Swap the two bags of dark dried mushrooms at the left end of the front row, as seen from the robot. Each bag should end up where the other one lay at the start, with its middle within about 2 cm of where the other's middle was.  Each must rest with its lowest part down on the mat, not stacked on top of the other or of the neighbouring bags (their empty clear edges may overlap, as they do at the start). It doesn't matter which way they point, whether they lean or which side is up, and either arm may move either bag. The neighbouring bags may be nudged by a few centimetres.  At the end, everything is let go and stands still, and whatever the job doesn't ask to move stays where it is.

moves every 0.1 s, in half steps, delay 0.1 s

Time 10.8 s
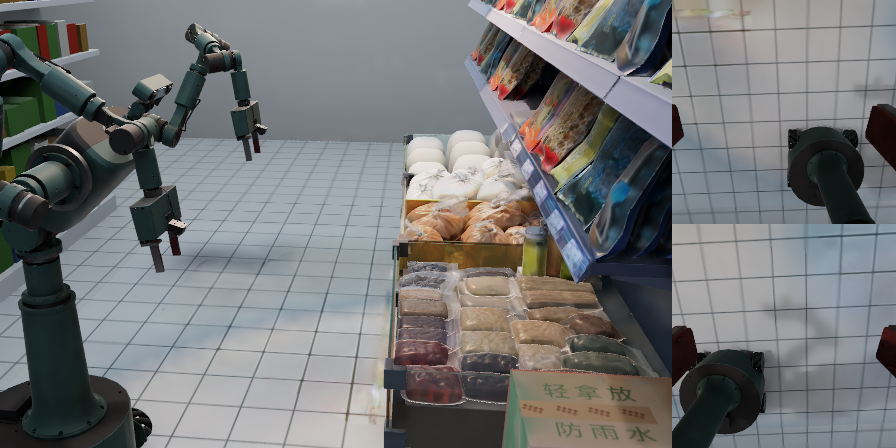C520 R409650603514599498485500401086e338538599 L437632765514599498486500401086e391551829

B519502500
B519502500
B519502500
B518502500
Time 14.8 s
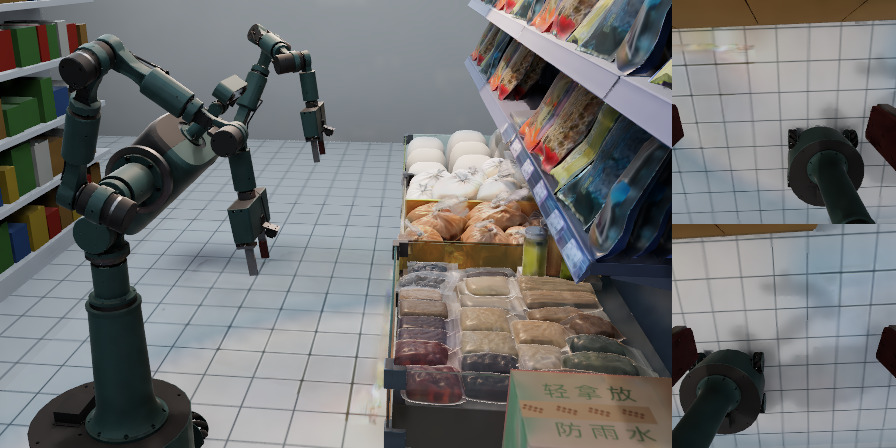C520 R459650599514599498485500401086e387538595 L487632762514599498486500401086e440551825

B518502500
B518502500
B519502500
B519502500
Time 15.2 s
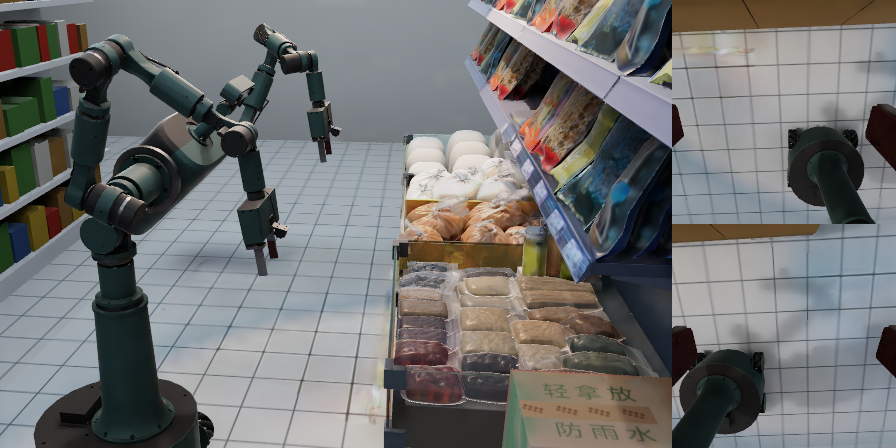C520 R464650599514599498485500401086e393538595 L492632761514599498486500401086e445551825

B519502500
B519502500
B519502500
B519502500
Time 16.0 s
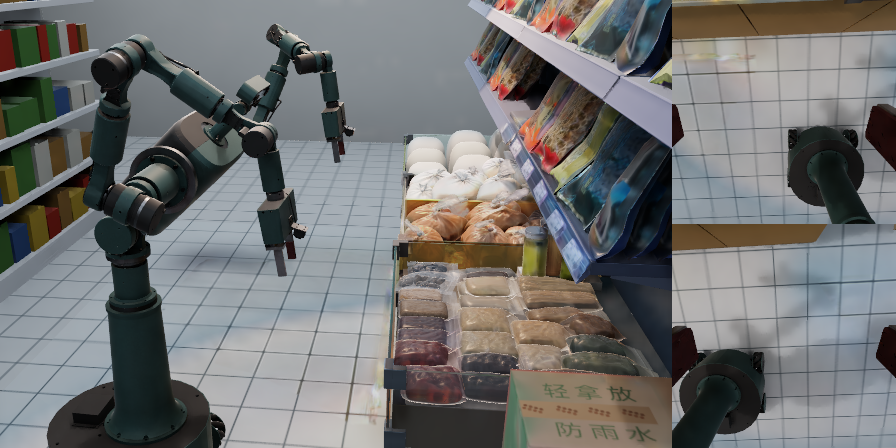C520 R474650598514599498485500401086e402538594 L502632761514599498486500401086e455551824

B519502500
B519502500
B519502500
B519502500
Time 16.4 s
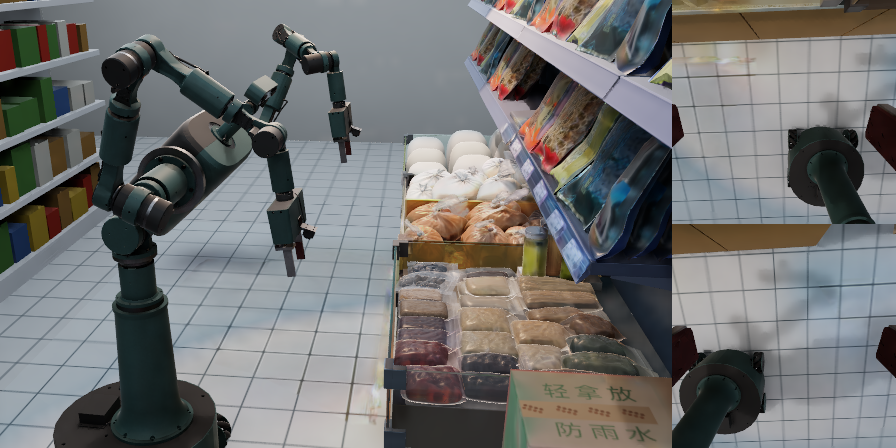C520 R479650598514599498485500401086e408538593 L507632760514599498486500401086e461551824

B519502500
B519502500
B519502500
B518502500
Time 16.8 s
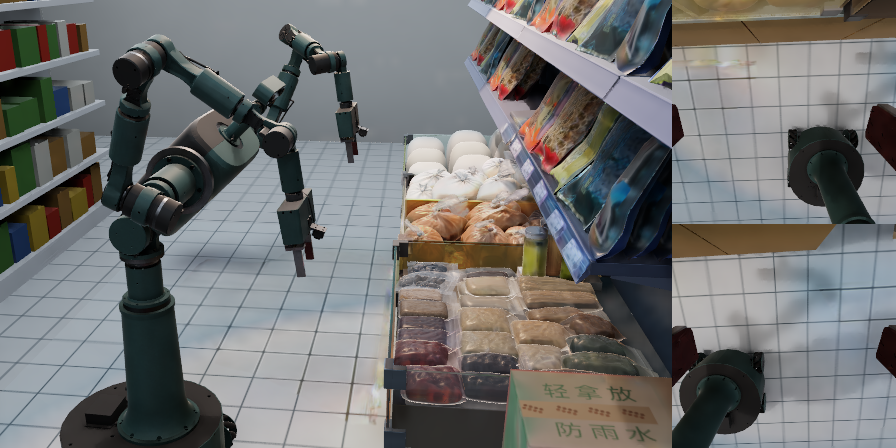C520 R484650598514599498485500401086e413538593 L513632760514599498486500401086e466551823

B518502500
B518502500
B519502500
B519502500
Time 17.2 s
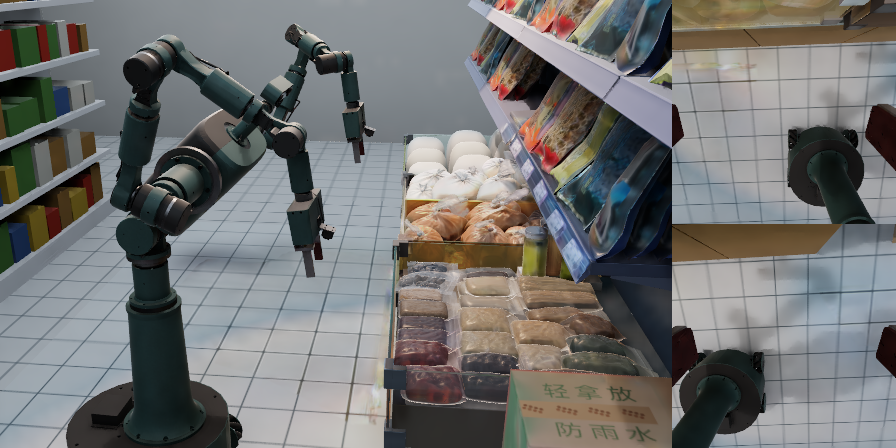C520 R489650597514599498485500401086e418538593 L517632759514599498486500401086e471551823

B519502500
B519502500
B519502500
B518502500
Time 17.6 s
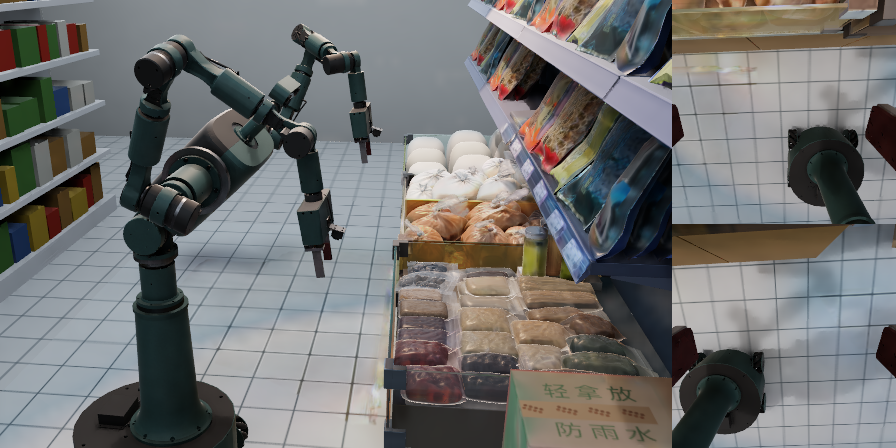C520 R494650597514599498485500401086e423538592 L523632759514599498486500401086e476551823

B518502500
B518502500
B519502500
B519502500
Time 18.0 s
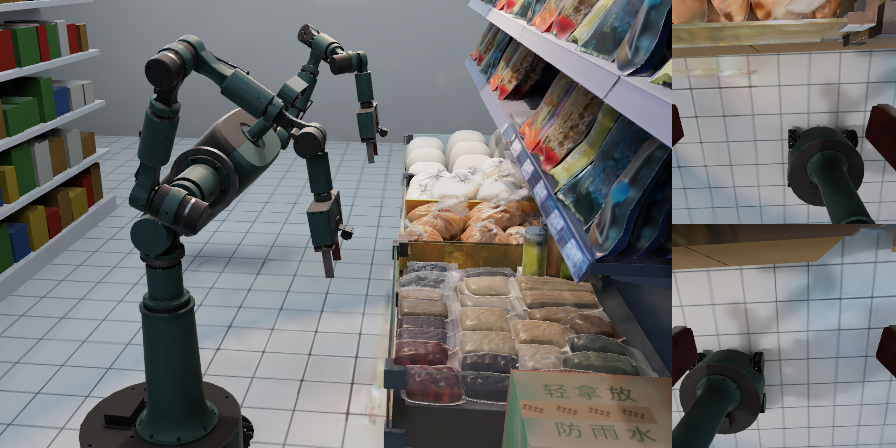C520 R499650596514599498485500401086e428538592 L527632759514599498486500401086e480551822

B519502500
B519502500
B519502500
B519502500
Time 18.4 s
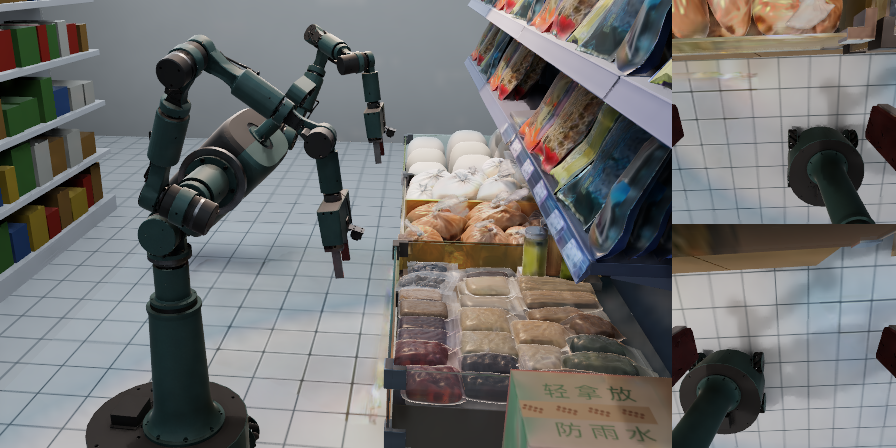C520 R504650596514599498485500401086e432538592 L532632758514599498486500401086e485551822

B519502500
B518502500
B518502500
B518502500
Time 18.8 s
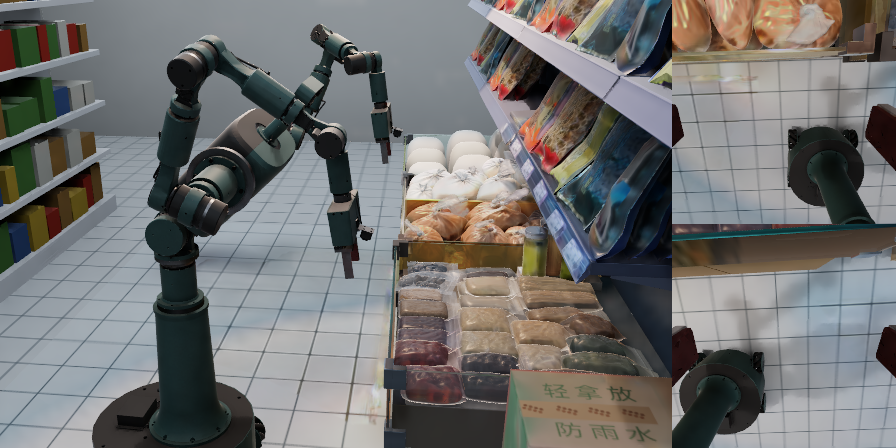C520 R509650596514599498485500401086e438538591 L538632758514599498486500401086e491551822

B519501500
B519501500
B519502500
B519502500
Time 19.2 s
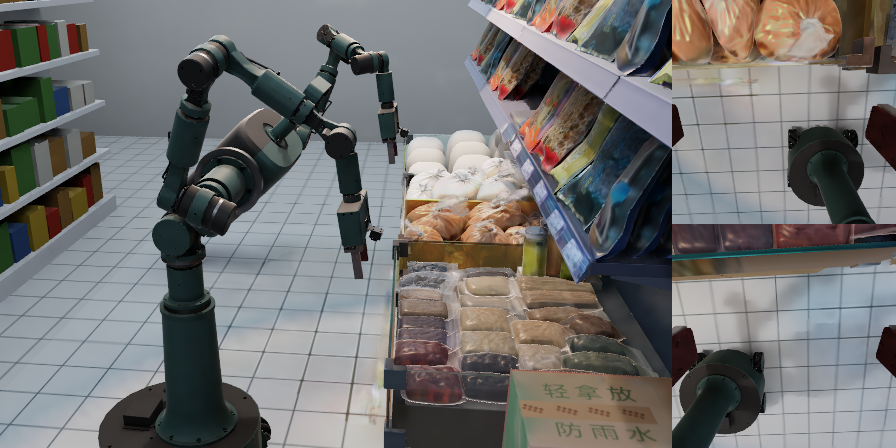C520 R514650595514599498485500401086e443538591 L542632757514599498486500401086e496551821

B519502500
B519502500
B519502500
B518502500
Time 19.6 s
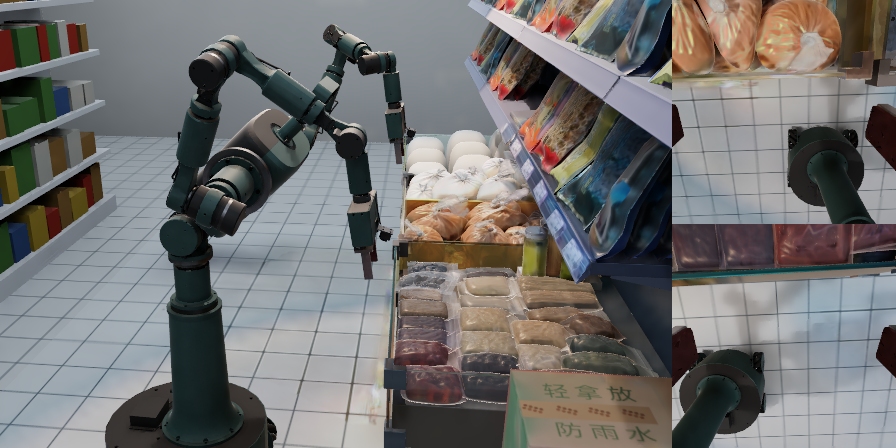C520 R519650595514599498485500401086e448538590 L548632757514599498486500401086e501551821

B518502500
B518502500
B519502500
B519502500
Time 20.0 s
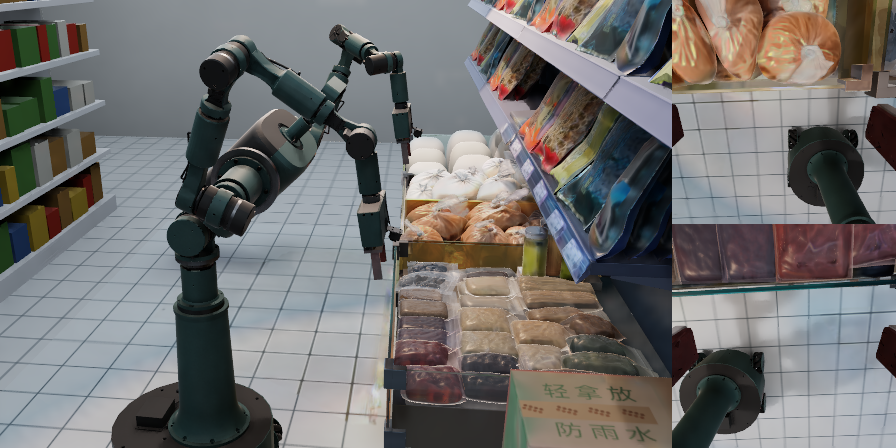C520 R524650595514599498485500401086e453538590 L552632757514599498486500401086e505551820

B514502500
B509501500
hold
hold
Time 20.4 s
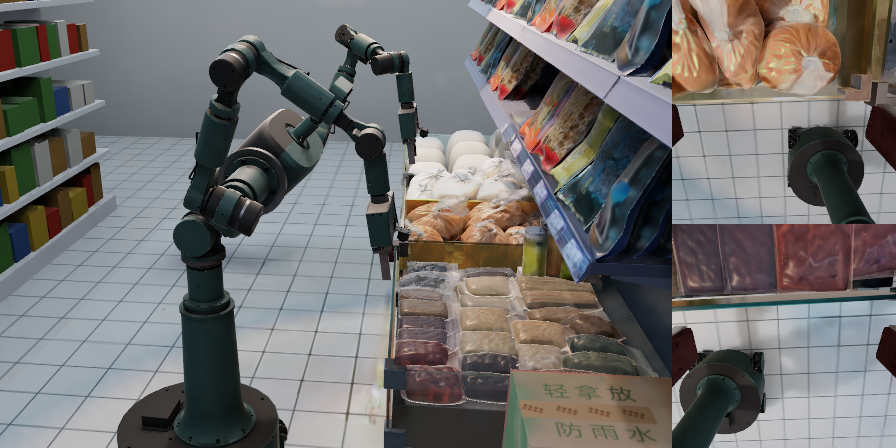C520 R528650594514599498485500401086e457538590 L556632757514599498486500401086e509551820

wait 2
R508500503e507500503
R528496510498504500500e525502519
R554494520494506499500e544504540
R577494539491504497500e563508559
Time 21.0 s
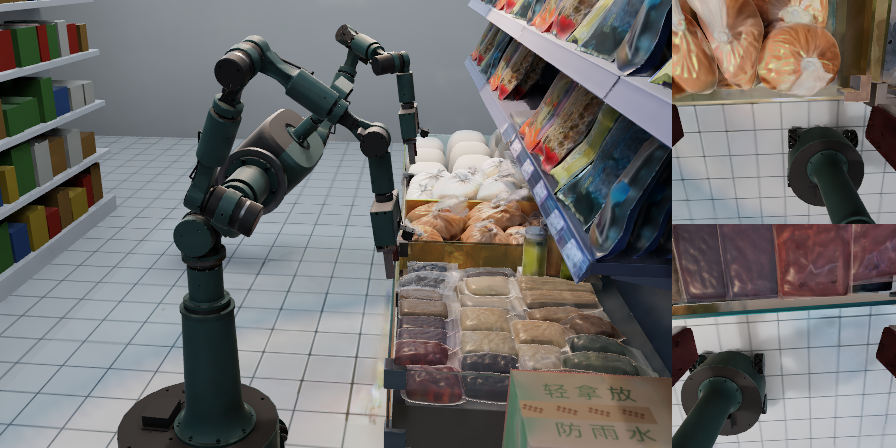C520 R532649595514599496483498401086e461539593 L556632756514599498485500401086e510551820

R591498565494502499500e578518575
R602506598496500499500e588528586
R601520634498498498500e589542594
R587534671504494499500e584554601
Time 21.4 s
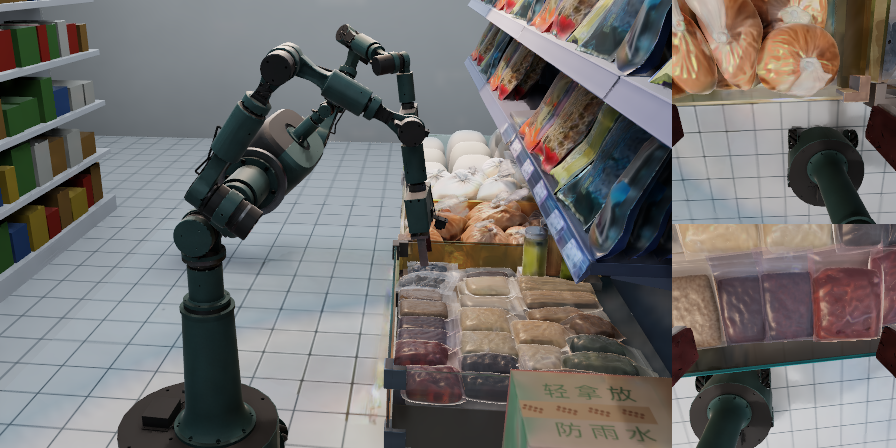C520 R552649612515598492481495402086e477544609 L557632756514599498485500401086e510551820

R566542696508490501500e572562602
R538552713513488504500e563568596
R512552715517486506500e548568588
R486550700517486508500e534564578
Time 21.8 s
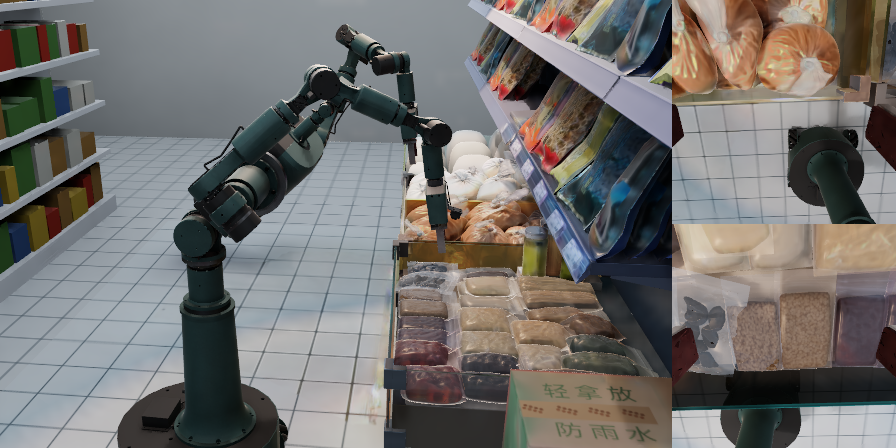C520 R564658655514599501488502401086e491556629 L557632756514599498485500401086e510551820

R471540672518490509500e524554563
R469526630513492508500e513542547
R477516578507494505500e506524527
R490506528e501508510
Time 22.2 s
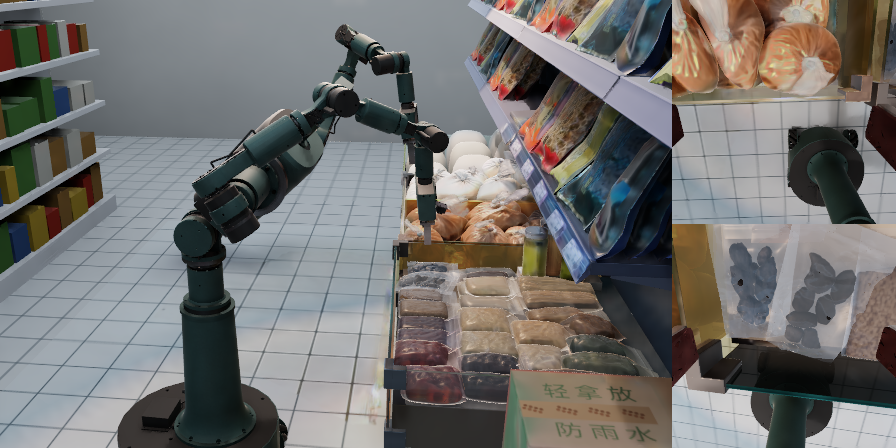C520 R559666690508599513496513401086e496567642 L556632757514599498486500401086e509551820

R499502504
hold
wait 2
R505512503502500502500e510508497
R518544512505500503500e534536495
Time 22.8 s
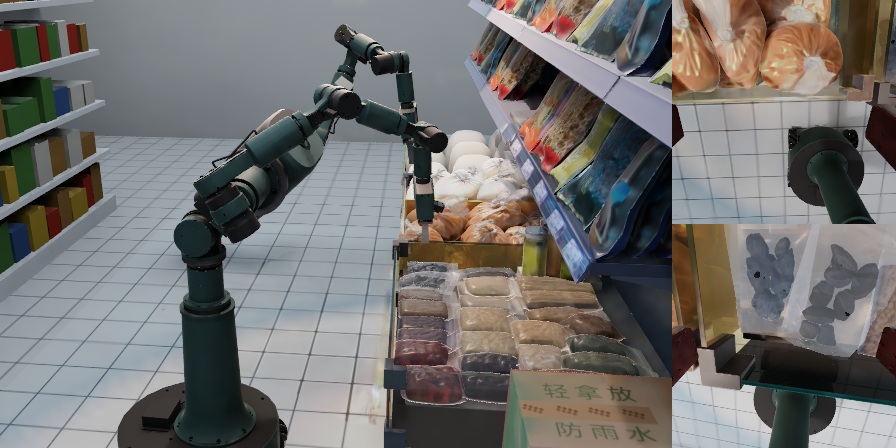C520 R558667693507599514497514401086e498569644 L556632757514599498486500401086e509551821

R529578520507502507500e556566494
R527598522509502509500e562586495
R521594523509500507500e550582495
R508566515505500505500e532558497
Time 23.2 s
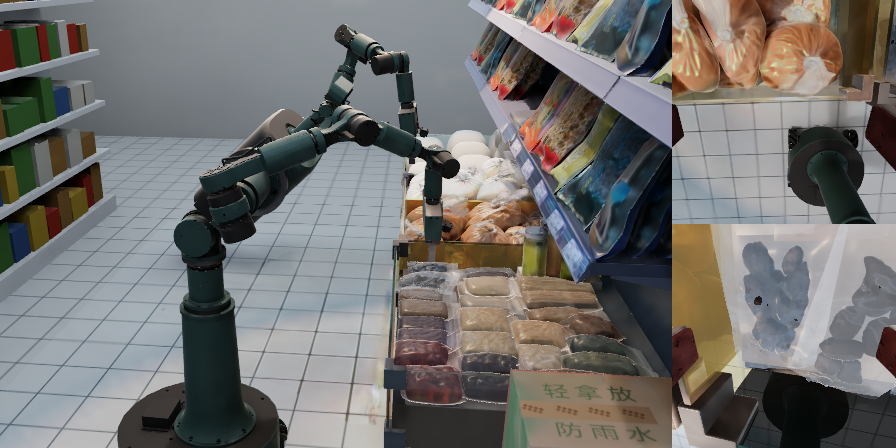C520 R564683696502598520494520402086e508581642 L556632757514599498486500401086e509551821

R503524506e512522498
R500504502
hold
hold
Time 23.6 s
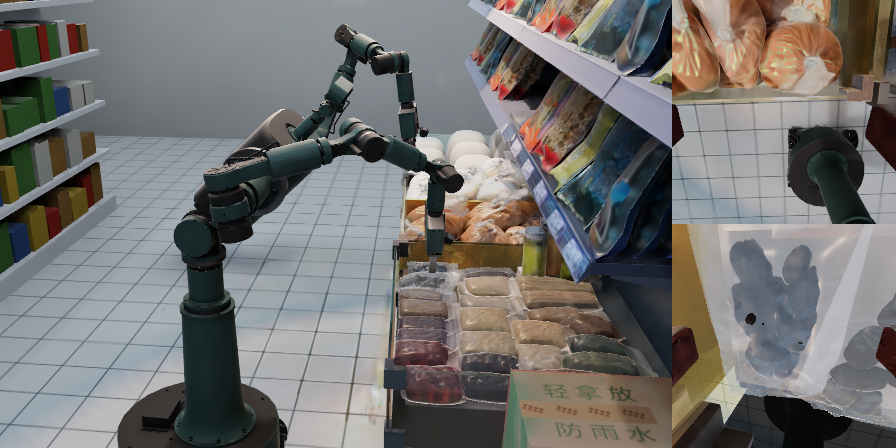C520 R565689697501598521494521402086e511588642 L556632757514599498486500401086e509551821

hold
R501504510500500500480
R501506518500500500480
R501506520500500500493
R500506516
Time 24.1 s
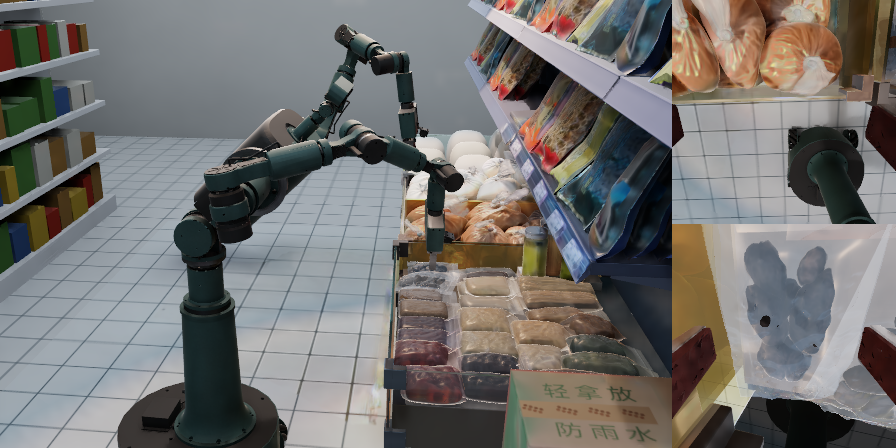C520 R566689700501598521494521402068e511589643 L556632757514599498486500401086e509551821

R499510508
R500514502
R500514500
R500512500
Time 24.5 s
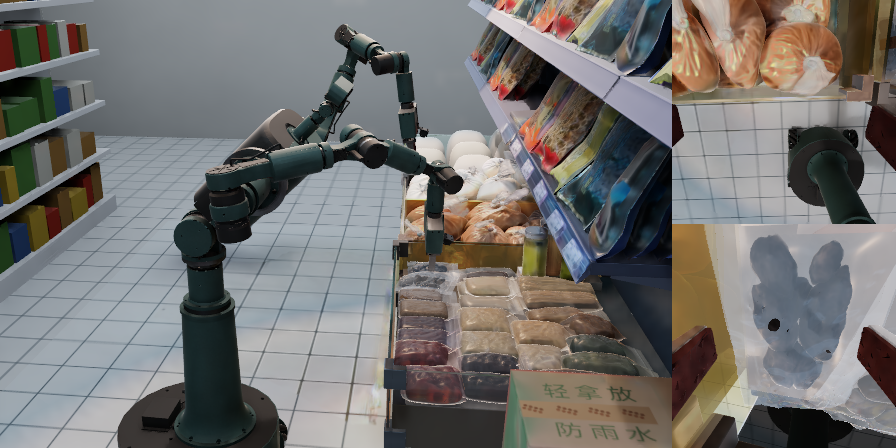C520 R565692702501598521494521402067e512592644 L556632757514599498486500401086e509551821

R502510500
R500510500
R500510500
R500508500
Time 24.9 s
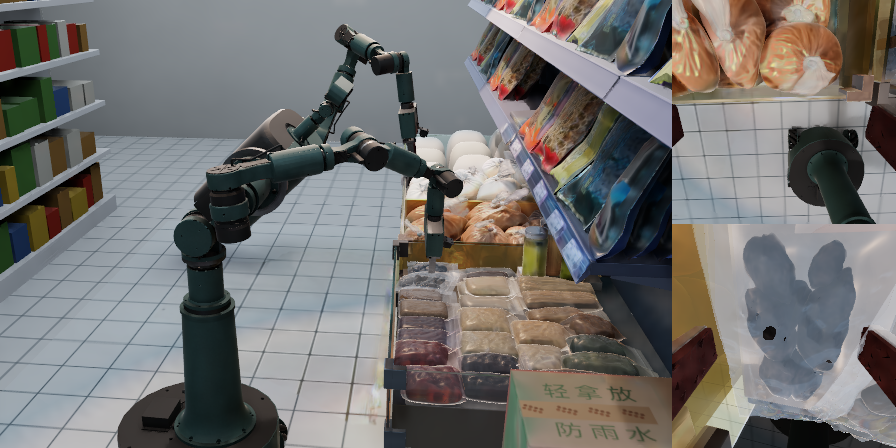C520 R565694702501598521494521402067e512593644 L556632757514599498486500401086e509551821

R500508500
R500508500
R500506500
R500504500
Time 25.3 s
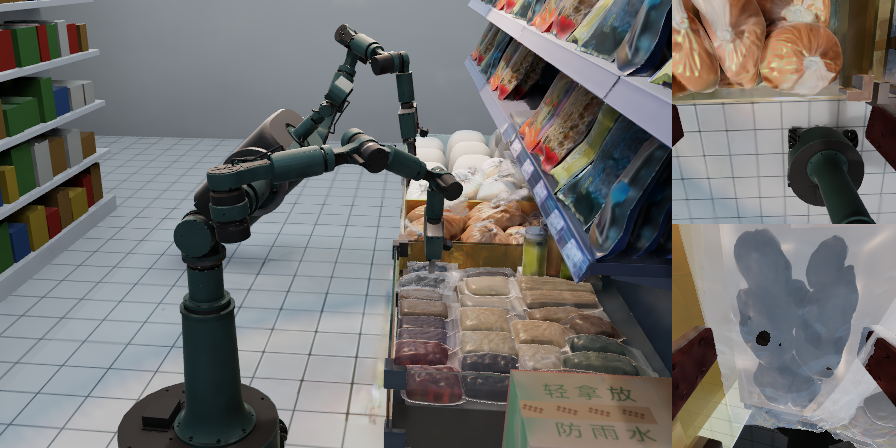C520 R565696702501598521494521402067e513594644 L556632757514599498486500401086e509551821

R500504500
R500506500
R502506500
R502504500
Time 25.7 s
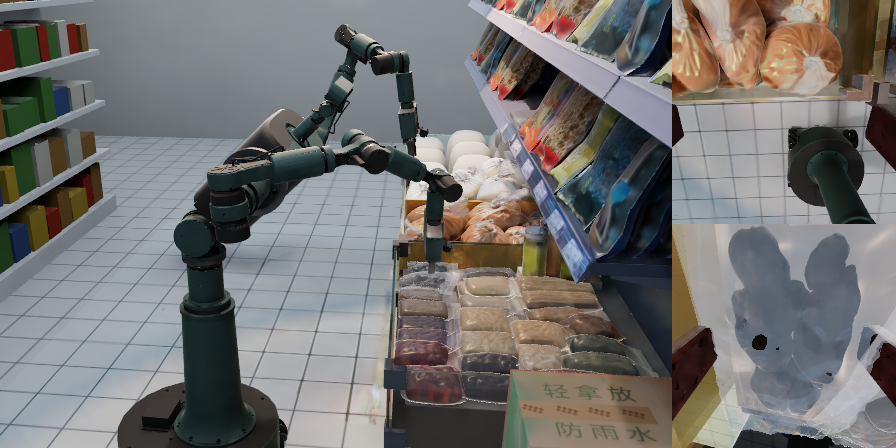C520 R565697702501598521494521402067e513595644 L556632757514599498486500401086e509551821

R500504500
R500504500
R500504502
R500506500
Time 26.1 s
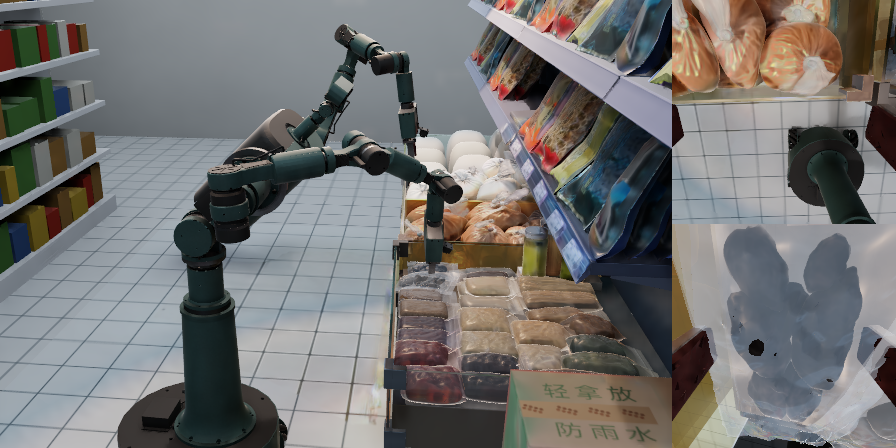C520 R565697702501598521494521402067e513596644 L556632757514599498486500401086e509551821

R500506500
R500504500
hold
hold
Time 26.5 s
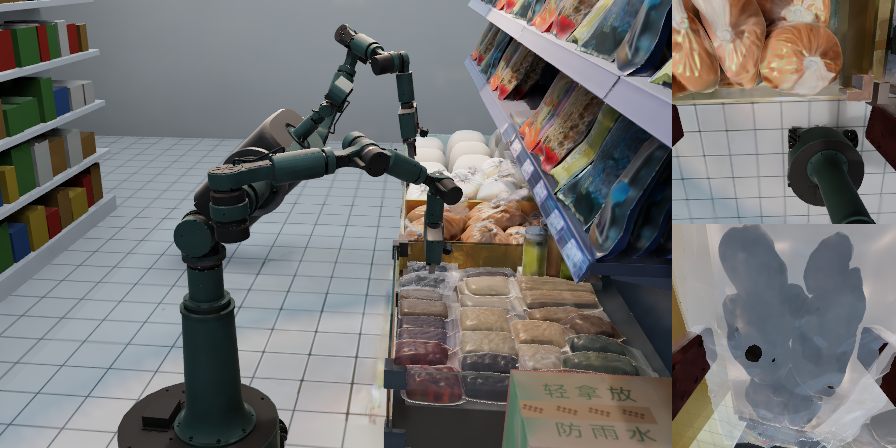C520 R565698702501598521494521402067e513596645 L556632757514599498486500401086e509551821

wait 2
R500500500500500500460
R500500500500500500460
R500500500500500500475
R500500500500500500478
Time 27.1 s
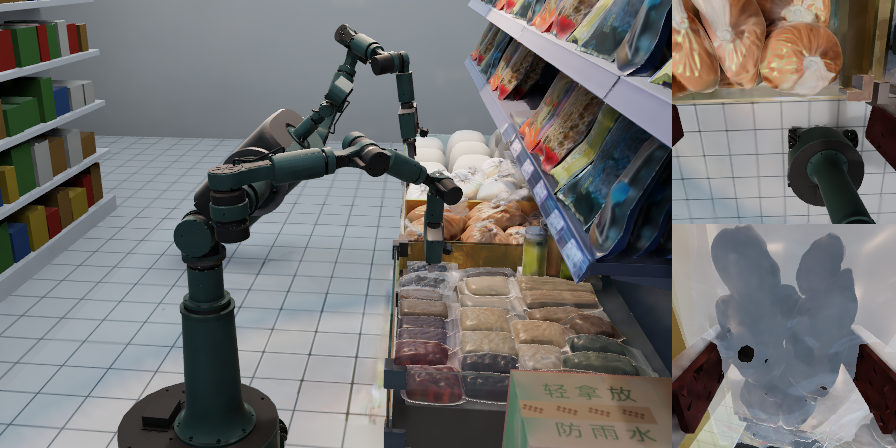C520 R565698702501598521494521402050e513596645 L556632757514599498486500401086e509551821

R500500500500500500478
R500500500500500500478
R500488500
R502476500
R502472500
R500472500
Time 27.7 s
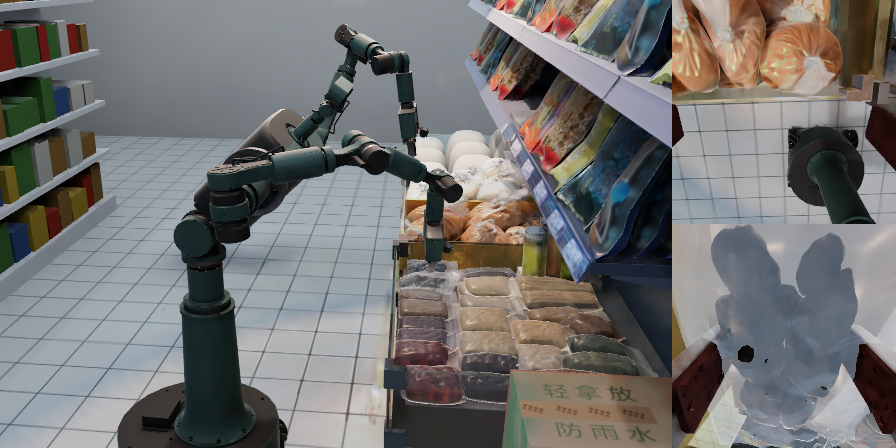C520 R565696701501598520494520402050e513595645 L556632757514599498486500401086e509551821

R500472500
R502472500
R500474498
R500474498
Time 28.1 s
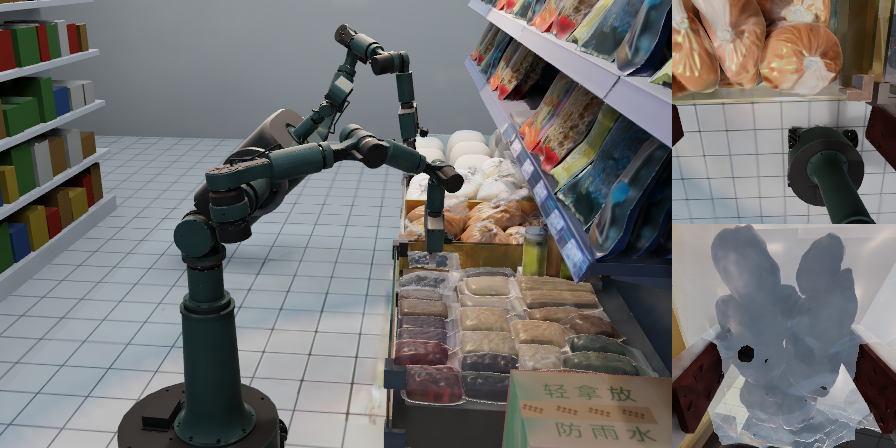C520 R566690701501598520495520402050e511592645 L556632757514599498486500401086e509551821

R502486500
hold
hold
hold
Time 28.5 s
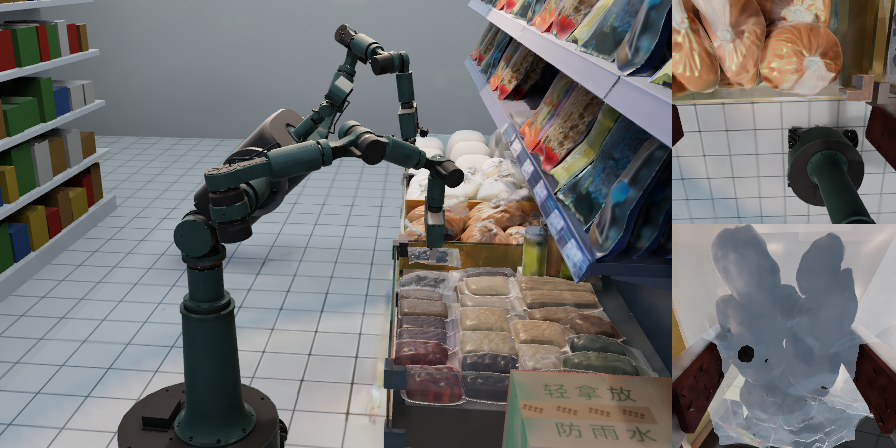C520 R566687701501598520495520402050e511589644 L556632757514599498486500401086e509551821

R502500488e501494492
R513500450498500500490e505482477
R523500404494500499490e508468456
R525494365492502499490e507452436
R518486342492504499490e503442421
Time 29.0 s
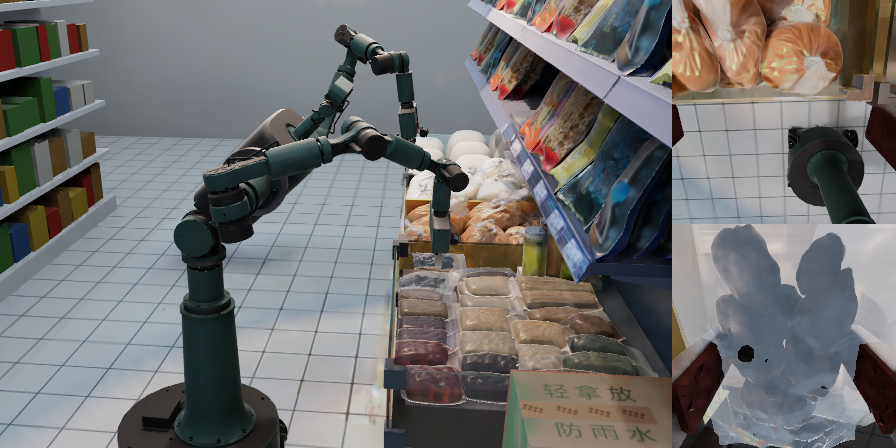C520 R569687687501598518495518402050e512585637 L556632757514599498486500401086e509551821

R501480332494504501490e493432410
R485472335e482428404
R469468351e472428401
R454466375504502499490e462434404
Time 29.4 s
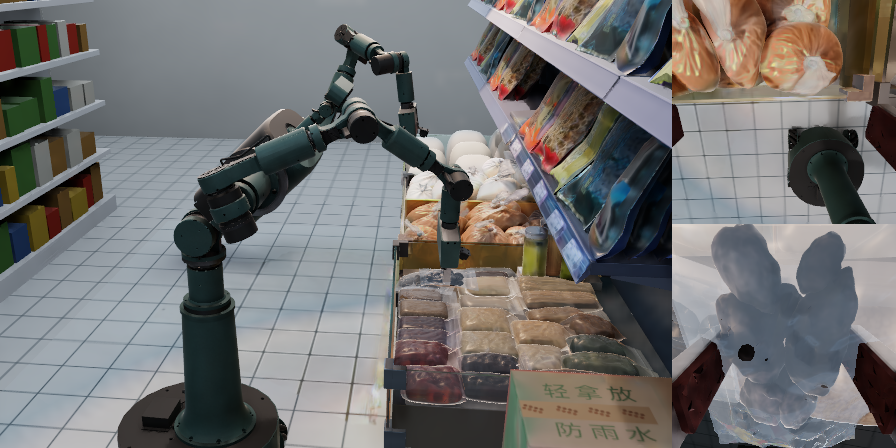C520 R567683652501599514493514401050e510571619 L556632757514599498486500401086e509551821

R446468401508500501490e457442413
R443474427510498501490e459456425
R457478454508498499490e466468444
R472488476e479484467
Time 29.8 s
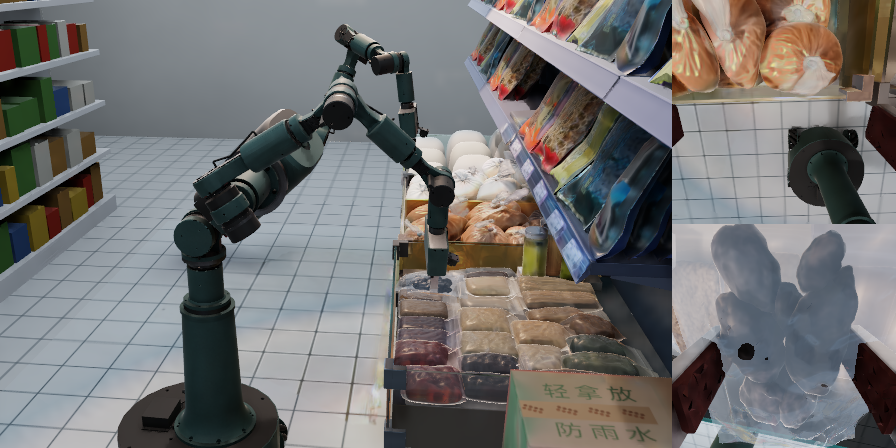C520 R557677633501598518495518402050e503560602 L556632757514599498486500401086e509551821

R491496491e492494489
hold
hold
hold
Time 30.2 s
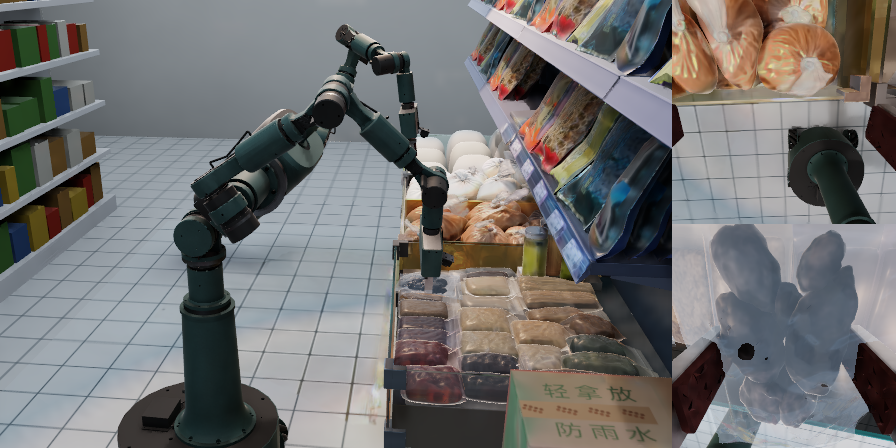C520 R554676629501598520494520402050e499558597 L557632756514599498485500401086e510551819

hold
L507504493e507500491
L522512470502500500500e525504464
L538524442506502499500e546510430
L546542412508506501500e562522400
L546564386508510503500e573538376
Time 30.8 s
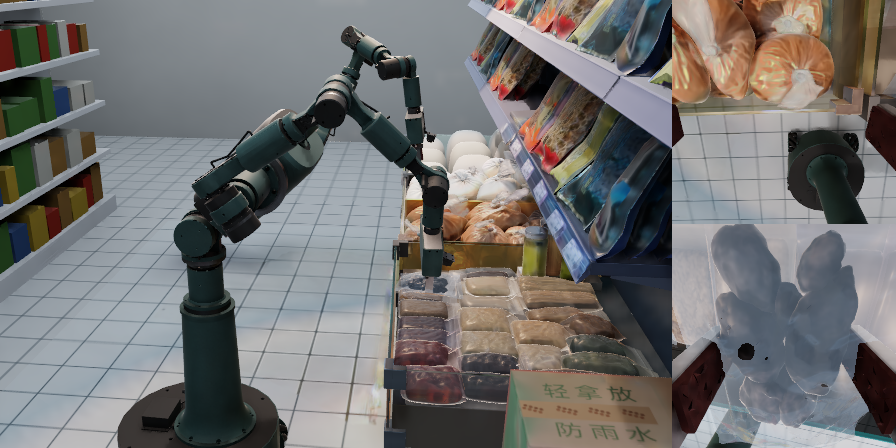C520 R554676629501598520494520402050e500558598 L561634751514599500486502401086e514551813

L535584364507512503500e574558364
L515598348503514506500e565574360
L492608346499514510500e554588365
L469608351497514510500e537592376
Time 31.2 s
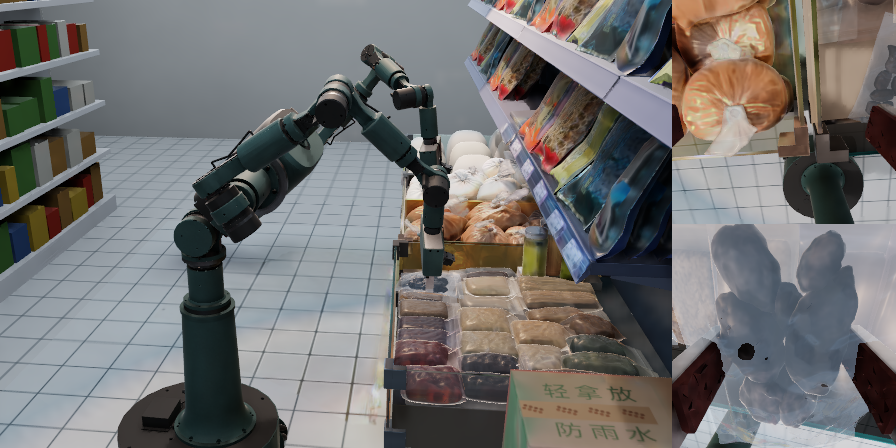C520 R554676630501598520495520402050e500558598 L568652719511599502477504403086e529565783

L455596371497514510500e522586396
L456572403497512508500e509568424
L469544442497506507500e504542457
L485518478e502516484
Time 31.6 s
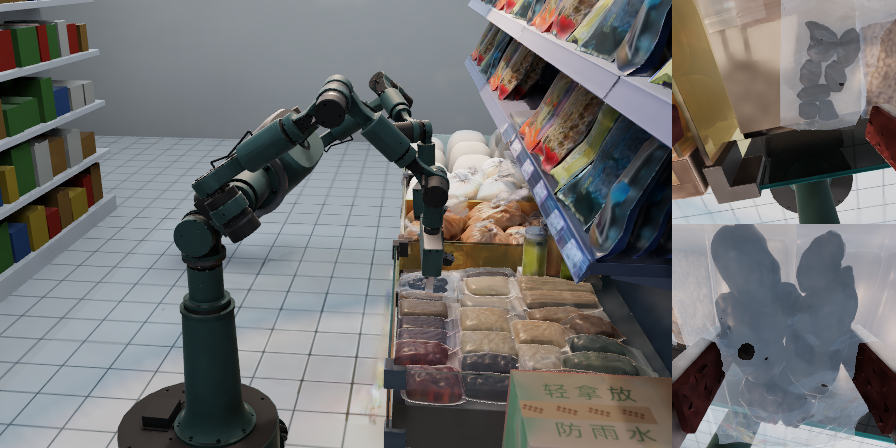C520 R554676629501598520494520402050e500558598 L560670693505600498468500405086e534580762

L497504496
hold
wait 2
L502524490502500502500e501520482
L503576467507502503500e500566445
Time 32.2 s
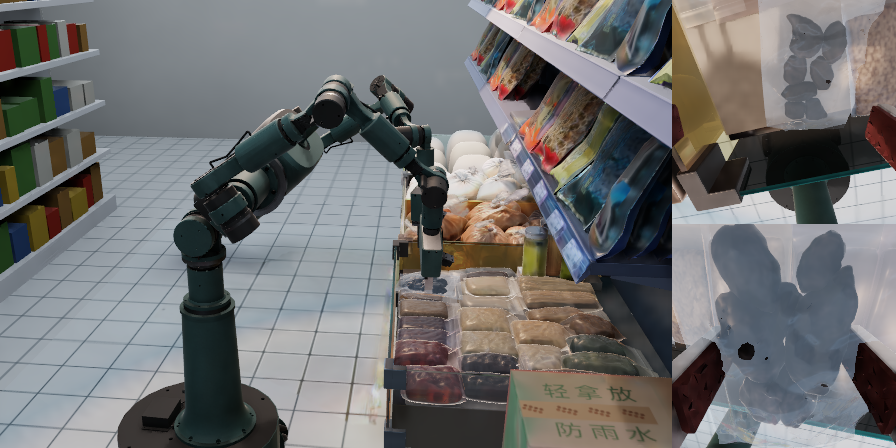C520 R554676629501598520494520402050e499558597 L560672691504600498468500405086e534584758

L493612453509504507500e494600422
L482594462507506507500e489584439
L487542484e494538475
L495510497
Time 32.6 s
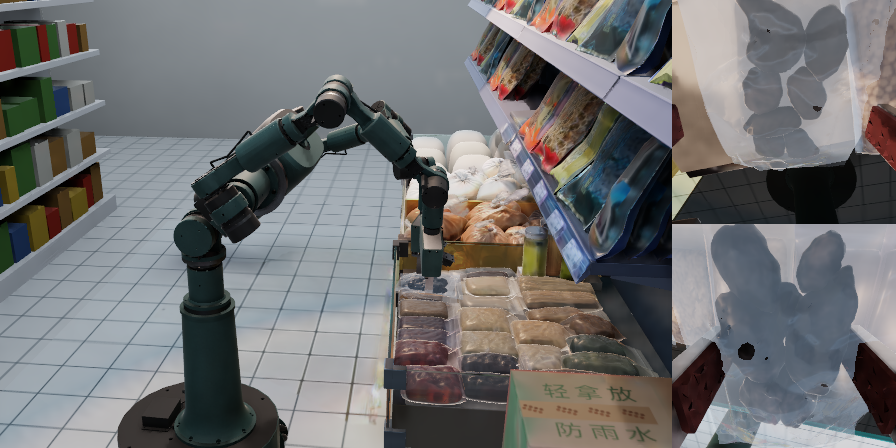C520 R554676629501598520494520402050e499558598 L559689684501600503465503406086e533598748

hold
hold
hold
hold
L498504500500500500483
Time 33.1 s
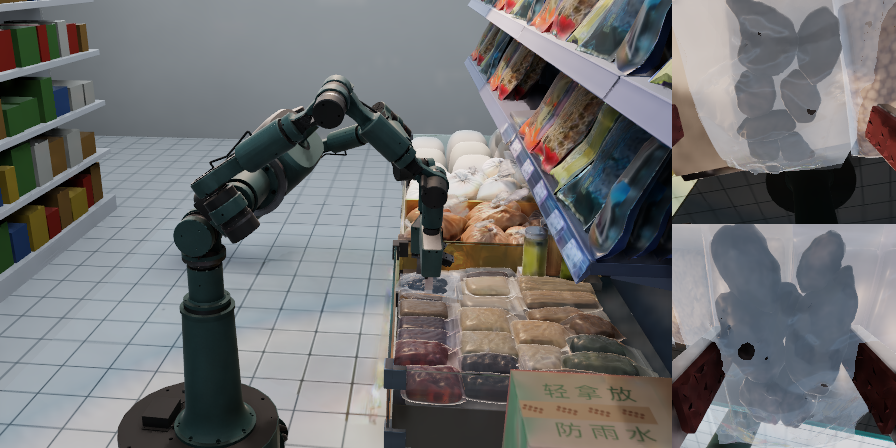C520 R554676629501598520494520402050e499558597 L559690683501600503465503406086e533599747

L496510503500500500483
L498514502500500500494
L500516500
L500514500
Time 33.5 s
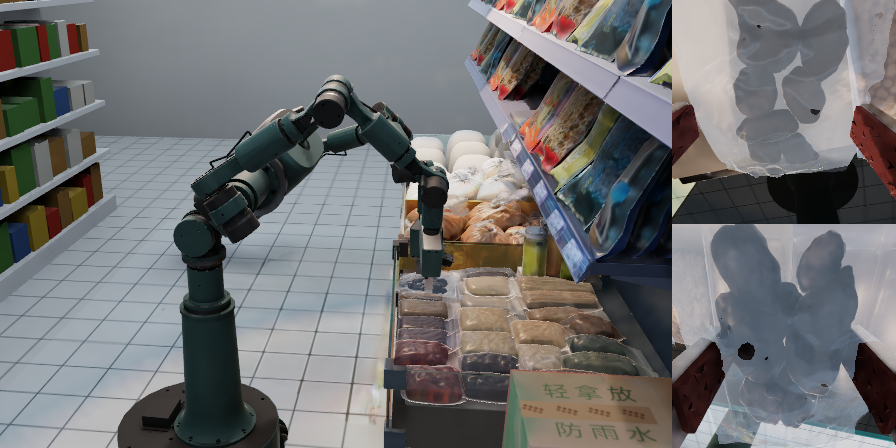C520 R554676629501598520494520402050e499558597 L558692684501600503464503407071e534599747

L500512500
L500512500
L500510500
L500510500
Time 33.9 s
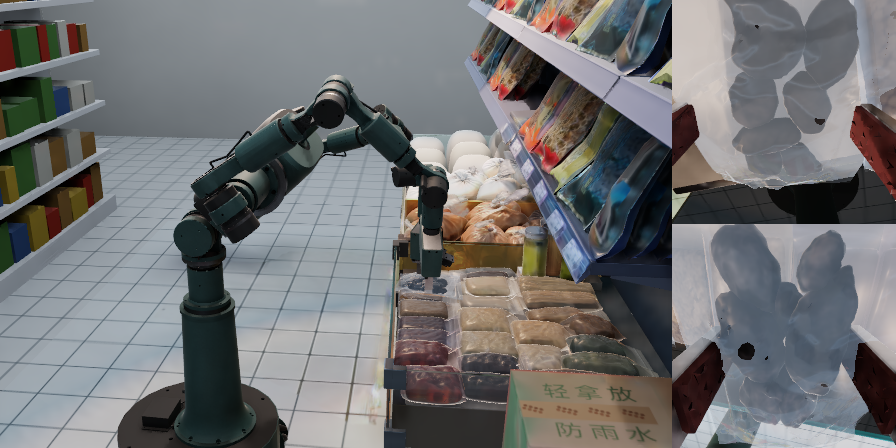C520 R554676629501598520494520402050e499558597 L558694684501600503465503407071e534601747

L500510500
L500508500
L500508498
L500506498
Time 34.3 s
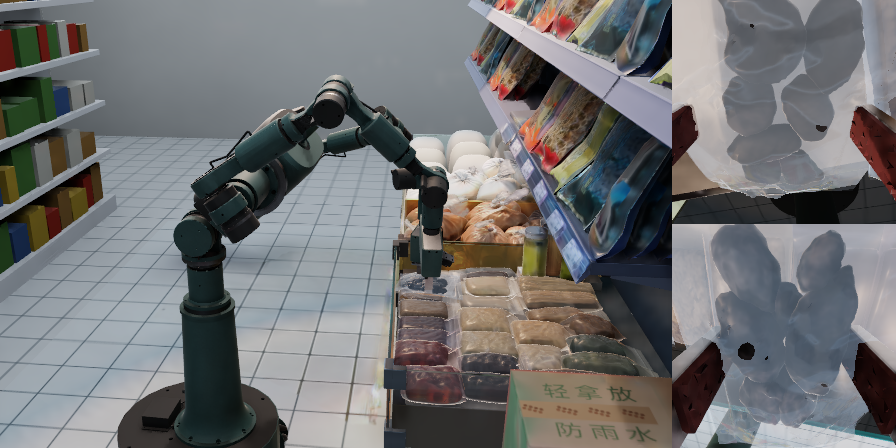C520 R554676629501598520494520402050e499558597 L558696684501600503465503407071e534602747

L500506500
L500506500
L500506500
L500504500
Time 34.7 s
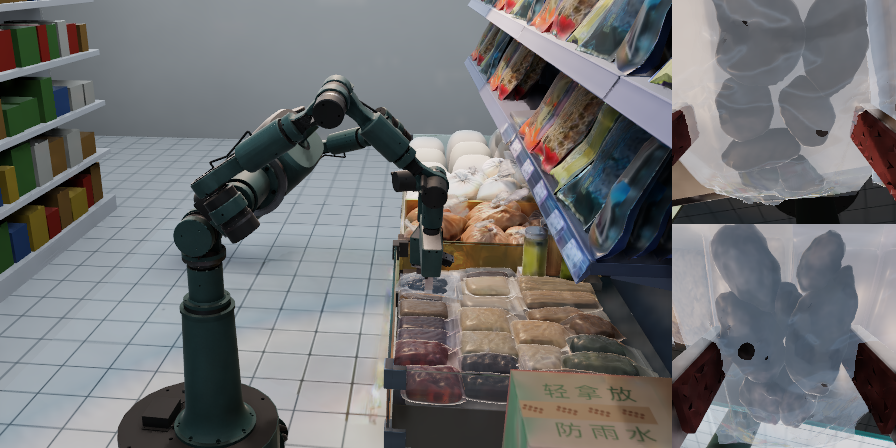C520 R554676629501598520494520402050e499558597 L558697684501600503465503407071e534603746

L500504500
L500506500
L500506500
L500504500
